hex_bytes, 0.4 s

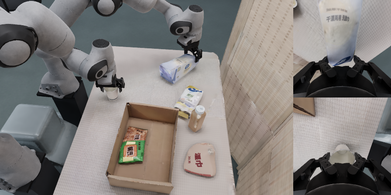R -185 825 765, 0 99 12, -100 0 2, 85. L 276 806 1026, 11 99 10, -59 -2 81, 85. Camera 884, 0 76 66, 100 0 0

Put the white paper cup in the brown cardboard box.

8067FF8268008008000098328027F180080080000F
